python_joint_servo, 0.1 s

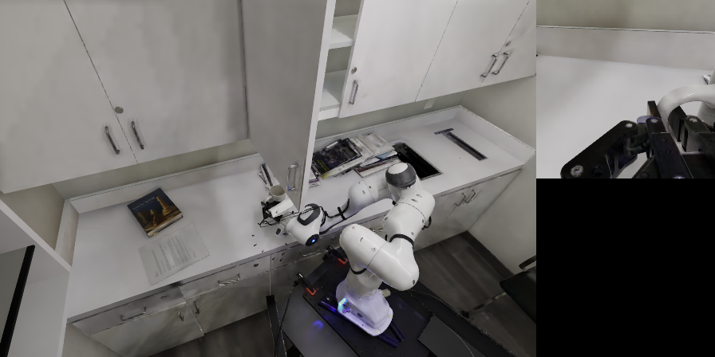R joints 92 -78 -123 -143 157 122 -63, 583 -26 107, 98 -5 -20, -6 -100 -2, 16. Camera -100 558 1185, 53 -47 -71, -67 -75 0
arm.servo_j([1.609, -1.354, -2.140, -2.493, 2.733, 2.129, -1.106])
arm.gripper.move(0.016)

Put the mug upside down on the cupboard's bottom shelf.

arm.servo_j([1.381, -1.118, -1.956, -2.621, 2.755, 2.340, -1.216])
arm.gripper.move(0.000)
